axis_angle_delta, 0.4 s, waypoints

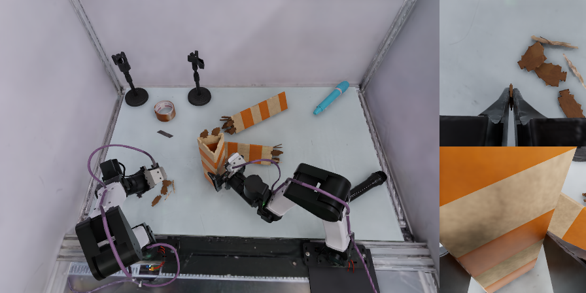R 271 80 100, 72 69 -2, 69 -72 0, 73. L 240 323 48, 58 -50 -64, -81 -46 -37, 2. Camera -184 21 963, 53 6 -85, 4 -100 -4

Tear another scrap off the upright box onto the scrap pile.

right position: -0.2 -0.2 -1.2; rotation: -0.87 0.49 -0.04 2.9; gripper: 6.7
left position: -0.1 0.1 0.0; rotation: 0.62 0.43 0.66 0.5; gripper: 2.6
